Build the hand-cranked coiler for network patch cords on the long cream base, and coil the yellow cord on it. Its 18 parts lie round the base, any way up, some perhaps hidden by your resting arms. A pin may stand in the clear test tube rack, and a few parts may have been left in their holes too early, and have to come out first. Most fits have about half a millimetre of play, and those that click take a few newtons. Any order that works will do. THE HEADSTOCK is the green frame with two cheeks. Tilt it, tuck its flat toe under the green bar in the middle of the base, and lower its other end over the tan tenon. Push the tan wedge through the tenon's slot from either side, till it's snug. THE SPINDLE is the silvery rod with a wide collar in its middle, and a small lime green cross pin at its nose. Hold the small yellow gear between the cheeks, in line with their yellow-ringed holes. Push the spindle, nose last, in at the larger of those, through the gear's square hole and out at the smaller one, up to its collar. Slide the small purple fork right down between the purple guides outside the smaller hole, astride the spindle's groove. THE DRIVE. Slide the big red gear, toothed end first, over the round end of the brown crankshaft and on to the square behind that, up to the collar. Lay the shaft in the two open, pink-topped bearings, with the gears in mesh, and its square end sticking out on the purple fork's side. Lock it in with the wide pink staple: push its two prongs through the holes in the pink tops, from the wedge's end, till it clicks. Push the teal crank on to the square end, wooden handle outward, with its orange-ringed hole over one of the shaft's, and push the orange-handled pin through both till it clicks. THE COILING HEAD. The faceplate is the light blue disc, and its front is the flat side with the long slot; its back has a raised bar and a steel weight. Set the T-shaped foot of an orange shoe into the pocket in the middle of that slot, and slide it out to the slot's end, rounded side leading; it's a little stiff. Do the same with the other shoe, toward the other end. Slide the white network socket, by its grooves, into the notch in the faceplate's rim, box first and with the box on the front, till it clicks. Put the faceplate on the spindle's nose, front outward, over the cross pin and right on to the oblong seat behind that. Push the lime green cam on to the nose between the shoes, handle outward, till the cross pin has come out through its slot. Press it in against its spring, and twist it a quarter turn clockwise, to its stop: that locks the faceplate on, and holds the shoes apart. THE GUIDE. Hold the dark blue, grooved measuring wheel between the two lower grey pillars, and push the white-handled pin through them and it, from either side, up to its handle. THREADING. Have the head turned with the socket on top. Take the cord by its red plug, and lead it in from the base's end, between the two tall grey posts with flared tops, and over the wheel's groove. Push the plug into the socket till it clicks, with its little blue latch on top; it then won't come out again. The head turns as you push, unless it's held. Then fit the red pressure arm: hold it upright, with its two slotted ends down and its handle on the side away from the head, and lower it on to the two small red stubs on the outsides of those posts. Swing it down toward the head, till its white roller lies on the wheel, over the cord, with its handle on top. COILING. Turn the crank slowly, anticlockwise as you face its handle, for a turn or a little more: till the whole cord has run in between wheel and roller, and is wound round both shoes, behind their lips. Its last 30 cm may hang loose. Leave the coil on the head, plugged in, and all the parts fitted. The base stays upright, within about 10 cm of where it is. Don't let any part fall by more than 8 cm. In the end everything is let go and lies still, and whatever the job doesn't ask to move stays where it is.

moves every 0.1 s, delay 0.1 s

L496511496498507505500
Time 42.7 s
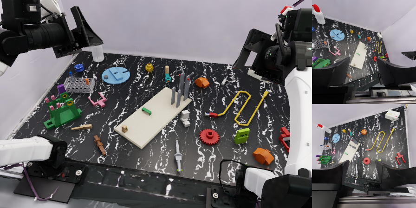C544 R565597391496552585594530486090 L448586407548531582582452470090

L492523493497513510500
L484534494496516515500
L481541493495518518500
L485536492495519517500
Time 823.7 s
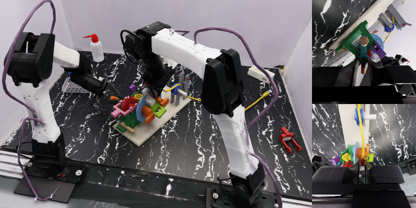C544 R499638411525591534575504434014 L464654417584553490549433556028

R499501499498500502490 L498502498497499501490
L498502498
L499501499
R499501499 L499502498
R499501499 L499502499
R499501499 L499501498
R499501499 L499501499
L499501499
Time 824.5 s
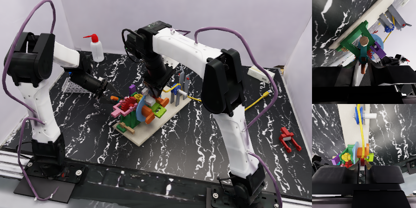C544 R499638411525591534575504434013 L464654417584553490549434557028

L499501499
R499501499 L499501499
L499501499
L499501499
L499501499
R499501499 L499501499
R498500498499500501514
R498500498500499500511 L499501499
R498500498500499500510
R491505490496498502500 L501500499504502499490
R481508482493495505500 L501499498505503499490
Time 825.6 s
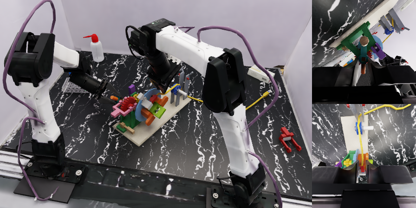C544 R505636417531587539572505431024 L463655417584554489548438562028

R478509479492495506500 L501499498505503499490
R478509479491495507500 L501499498505503499490
R480509480491496507500 L501499499505503499490
R485509484492497506500 L501499498505503499490
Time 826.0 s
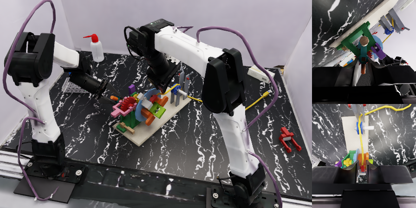C544 R502636415529587539574505433024 L463655417584554489548438562028

R491508488493499505500 L501499499505502499490
R495507491494499504500 L501499499505502499490
R497505493496499502500 L501499498505502499490
R498503496497500502500 L501499498504502499490
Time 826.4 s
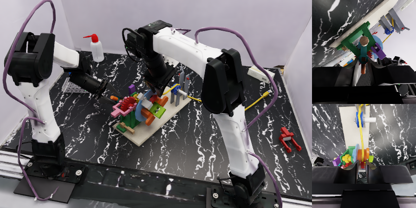C544 R500638412526590535575504434024 L463655417584554489548438562028

L501499498504502499490
L501499498504502499490
R501498502 L501499498504502499490
R501498502 L501499498504502499490
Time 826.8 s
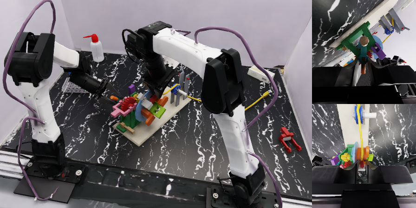C544 R499639411524591533575504434024 L463655417584554489548438562028

R501498502 L501499498504502499490
R501498502 L501499498504502499490
R501498502 L501499498504502499490
R501498502 L501499498504502499490
R501498502 L501499498504502499490
R501498502 L501499498504502499490
R498500499498499502500 L501499498504502499490
R495502496495499504500 L501499498504502499490
R493504493492498506500 L501499498504502499490
R493504494493498506500 L501499498504502499490
R494506494491498507500 L501499498504502499490
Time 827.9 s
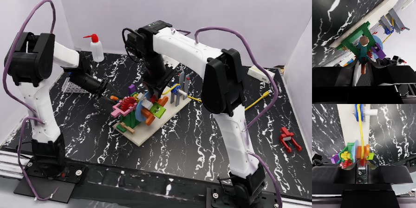C544 R498639410521593530576504435024 L463655417584554489548438562028

R494507494490498507500 L501499498504502499490
R494507495491499506500 L501499498504502499490
R495508496492499506500 L501499498504502499490
R496510497492499505500 L501499498504502499490
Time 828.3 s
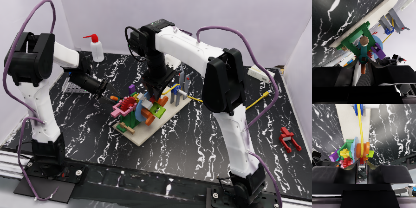C544 R497639409515596525576505435024 L463655417584554489548438562028

R497511498493499503500 L501499498504502499490
R498510499494500502500 L501499498504502499490
R497510499495500501500 L501499498504502499490
R497509499496500501500 L501499498504502499490
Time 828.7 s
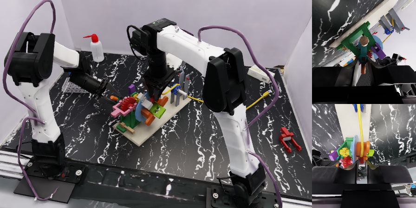C544 R497639408513597521576504435024 L463655417584554489548438562028

R498508500497500501500 L501499498504502499490
R498506500 L501499498504502499490
R499504501 L501499498504502499490
R499503501 L501499498504502499490
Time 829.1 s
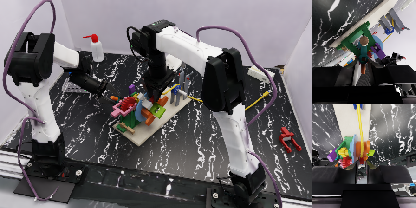C544 R496641408512597519576503435024 L463655417584554489548438562028

R499502501 L501499498504502499490
L501499498504502499490
L501499498504502499490
L501499498504502499490
L501499498504502499490
R500500501500500500476 L501499498504502499490
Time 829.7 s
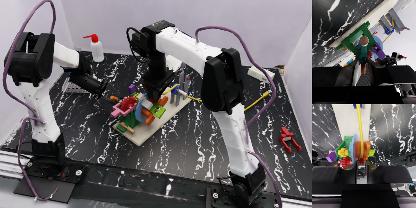C544 R496641408512598518576503435024 L463655417584554489548438562028

R500500501500500500476 L501499498504502499490
R501500500500500500485 L501499498504502499490
R501500500500500499487 L501499498504502499490
R501500500500500499487 L501499498504502499490
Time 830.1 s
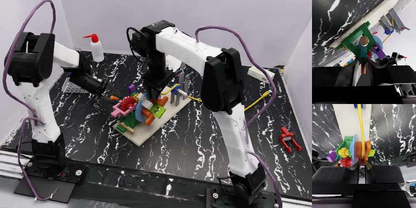C544 R496641408512598518576503435013 L463655417584554489548438562028

R501500500500500499487 L501499498504502499490
L501499498504502499490
L501499498504502499490
L501499498504502499490
L501499498504502499490
L501499498504502499490
L501499498504502499490
L501499498504502499490
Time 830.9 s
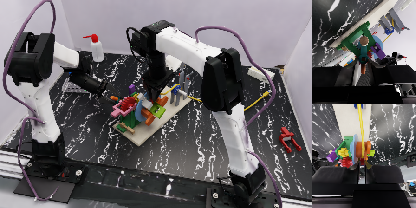C544 R496641408512598518576503435014 L463655417584554489548438562028

L501499498504502499490
L501499498504502499490
L501499498504502499490
L501499498504502499490
L501499498504502499490
L501499498504502499490
R502498501506501494490 L501499498504502499490
R504496503513501489490 L501499498504502499490
R504494502516502486490 L501499498504502499490
R504493502519502484490 L501499498504502499490
R504493501517503486490 L501499498504502499490
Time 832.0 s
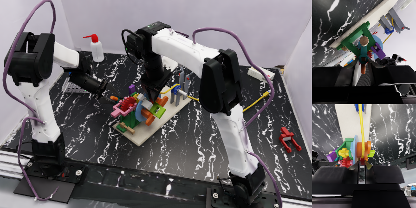C544 R496640408521594528577502436014 L463655417584554489548437562028

R503493500516503489490 L501499498503502499490
R505494501512503493490 L501499498503502499490
R507495503509504496490 L501499498503502499490
R509494506507504497490 L501499498503502499490
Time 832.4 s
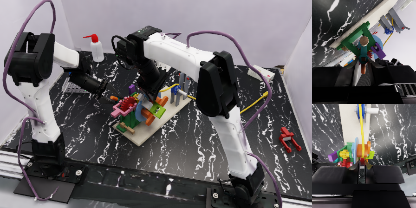C544 R495640408530587538578501437014 L463655417584554489548437561028

R510493507507504498490 L501499498504502499490
R511492508507504497490 L501499498504502499490
R513491510508504497490 L501499498503502499490
R510490508510503495490 L501499498503502499490
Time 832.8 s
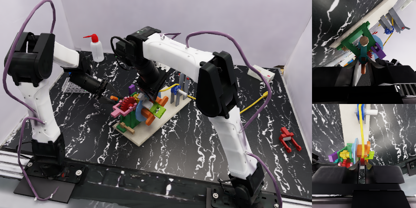C544 R496639408531587539577502436014 L463655417584554489548437561028

R508490505511502494490 L501499498503502499490
R506492506507500497490 L501499498503502499490
R505495506501498500490 L501499498503502500490
R507497507499501504490 L501499498503502500490
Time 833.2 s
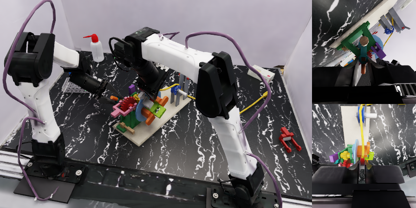C544 R496639408533585542577502437014 L463655417584554489548437561028

R509497508499504506490 L501499498503502499490
R510495506503506504490 L501500499504502499490
R510492505508507500490 L501500499503501500490
R508492504509504497490 L501500499503501500490
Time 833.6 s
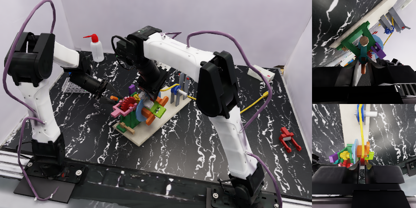C544 R496639409531587539576502436014 L463655417584553489548437561028

R505492504509501495490 L501499498503501500490
R506493505507500497490 L501499498
R508494507504501500490 L501500498
R508495507503502500490 L501499498
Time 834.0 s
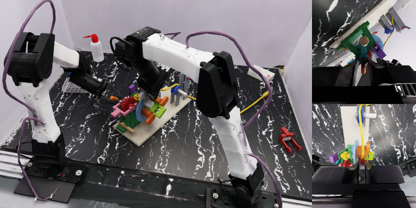C544 R496639409533585542576502435014 L463655417584553490548436560028

R507495506503502501490
R507495506503502501490
R507495505503502501490
R506495505503502501490
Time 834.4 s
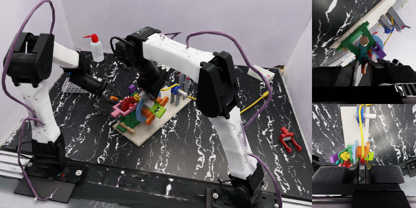C544 R497639409533585541576502435014 L463655417584554491548435559028

R506495505503502501490
R506495505503502501490
R505495505503501501490
R504495504503501500490
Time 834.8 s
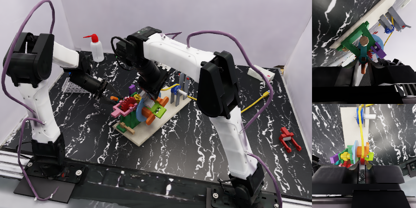C544 R497638409532585542576503435014 L463655417584554491549435558028

R504496504
R503496503
R503496503
R503496503
R503496503
R503496503
R503496503
R503497503
R503497502
R502497502
R502497502
R502497502
R502497502
R502497502
R502497502
R502497502
R502497502
R502497502
R502497502
R502497502
R502497501
R501499502497499503490
R500501502493498506490
R501502503491498508490
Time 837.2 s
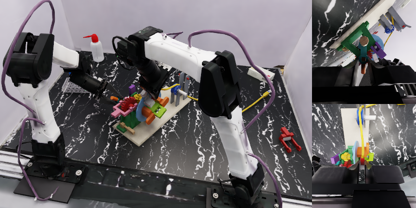C544 R497638410532585542576504435013 L463655417584554491549435558028

R502502504488498510490
R502503504488498510490
R503503505487497510490
R503503506488497509490
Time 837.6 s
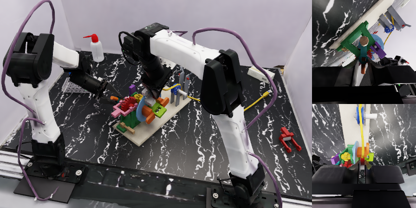C544 R498639411525590535577504436013 L463654417584553491548434557028

R504503507489498509490
R504503507491499507490
R504502507494499504490
R504501507496500502490
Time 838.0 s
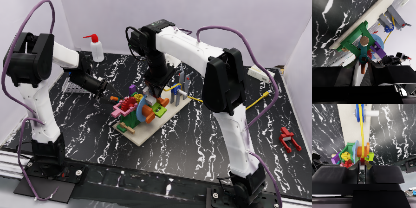C544 R499639412519594529577504436014 L463654417584553491548433556028

R504501507
R504501507
R504501506
R504501506
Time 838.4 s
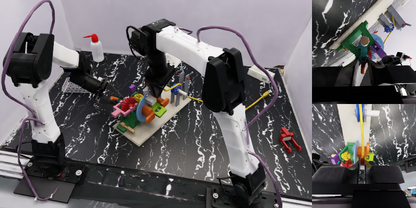C544 R499639412519594529577504437014 L463654417584553491548433557028

R504501507
R504501507
R504501506
R504501507
R504501506
R504501506
R504501506
R504501506
R504501506
R501502503495500504490
R499503500493499506490
R497503498491499507490
R496503496490498508490
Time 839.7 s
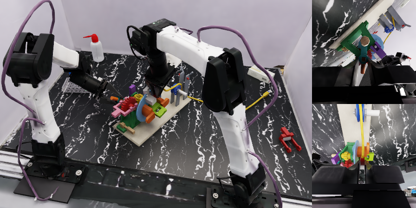C544 R499639412517595527577504436014 L463654417584553491548434558028

R497504497488498510490
R498505498485498511490
R498505499487498509514
R499504500491499506511
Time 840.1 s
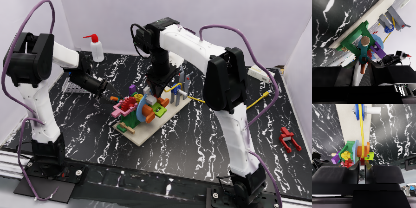C544 R499639412513597522577505436014 L463654417584553491548434558028

R499504500493499504510
R486509488490496507500 L500500501504502498490
R469512477488492510500 L500500501505503498490
R461513473487491512500 L500500501505503498490
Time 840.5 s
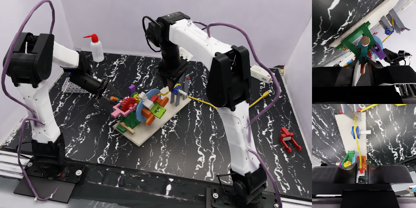C544 R510637420521594526572503430024 L463655416583555490548438563028

R461513473486491512500 L500500501505503498490
R460513473486491513500 L500500501505503498490
R462513474486492513500 L500500501505503497490
R467512478487494513500 L500500501505504497490
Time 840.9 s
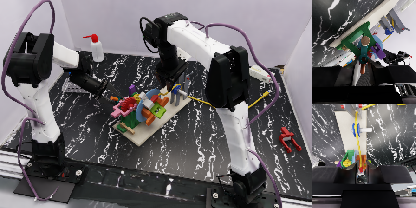C544 R507637417519595526575503434024 L463655416583555490548439563028

R475512483487497512500 L500500501506504497490
R480511487489498511500 L500500501506503497490
R483510489490499510500 L500500501506503497490
R486505491492500509500 L500500501506504497490
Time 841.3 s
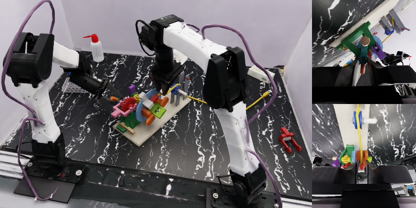C544 R503639415516596522577502436024 L463655416583555490548439563028

R489502492494500507500 L500500501506504498490
R491501494496500506500 L500500501506503497490
R494500496497500504500 L500500501506503497490
R497499498 L500500501506504497490
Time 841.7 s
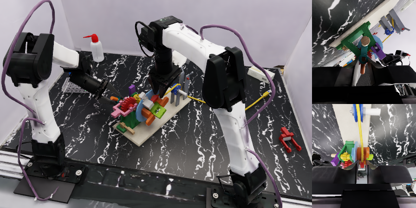C544 R500640413510598516577503436024 L463655416583555490548439563028

L500500501506504497490
L500500501506503497490
L500500501506503497490
L500500501506504497490
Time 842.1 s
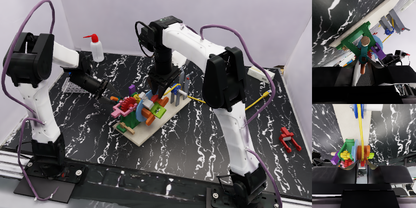C544 R500640412508599515577504436024 L463655416583555490548439563028

L500500500503502499531
L500500500500500500531
L500500500500500500529
L505491504503500493500
L507487506506501491500
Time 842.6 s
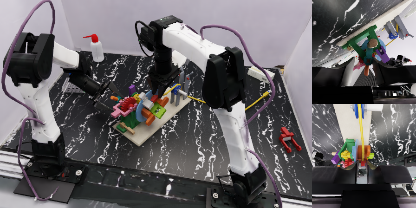C544 R500640412508599515577504436024 L461658415578561488552447567058

L507487506507502490500
L507488506507502490500
L507488506508503490500
L506488506508502491500
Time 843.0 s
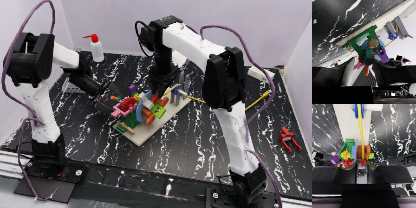C544 R500640412508599515577503436024 L461658415578561488552448568058

L506488506507502491500
L506488506506502491500
L506488505505501491500
L506488504503501492500
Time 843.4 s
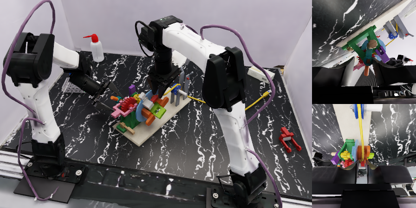C544 R500640412508598515577503436024 L462658415579561489552444564058

L505489503501500493500
L504491502500500495500
L503493502500500497500
L502495502
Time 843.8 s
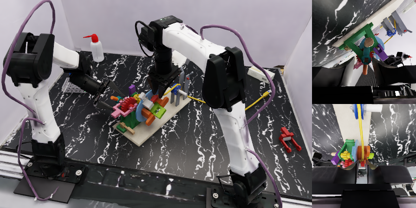C544 R500640413509598515577503436024 L463656416582556489549441564058

L501497502
L500498502
L500498502
L500499502
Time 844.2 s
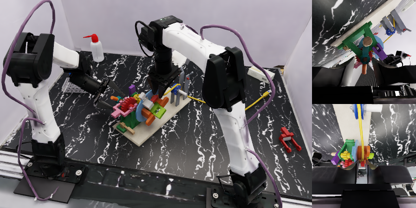C544 R500640413509598515577503436024 L463655416582556489549440563058

hold
hold
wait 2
R502488505505501503500 L491492496497500500500
R504475511509502505500 L482482492495501500500
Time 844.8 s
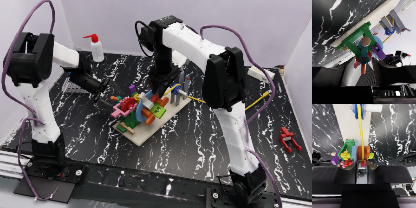C544 R500640413509598515577503436024 L463655416582556489549439563058

R519472513515505503500 L477477496497500500500
R533470514520508501500 L474475499499500499500
R544477507520509497500 L482483498
R547486502518509494500 L490490497500501500500
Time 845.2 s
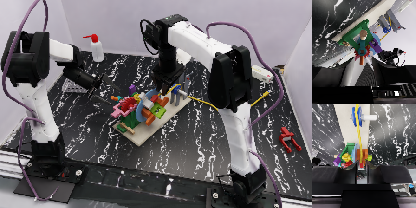C544 R506637414510597522575507434024 L457649418583555490548439564058

R545498501516509492500 L496497496500501500500
R530502504512507494500 L498499496
R531504503512507494518 L498499497
R533503502513507494518 L498499497
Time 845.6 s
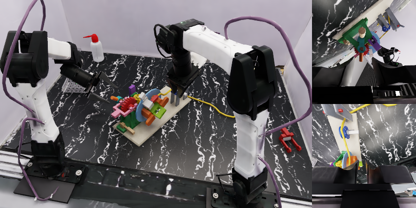C544 R519638412521593530571506430027 L456648418583555490548439563058

R542505496513508492513 L498499497
R533498499511507494500 L498499497
R532498502513507494500 L498499497
R534502501513507493500 L498499498
